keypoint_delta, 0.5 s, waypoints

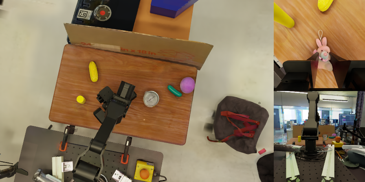R -98 1359 132, -19 95 24, 77 0 63, 21. Camera 1379, 0 99 13, 100 0 0

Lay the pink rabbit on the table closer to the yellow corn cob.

R499476505506501508502501498
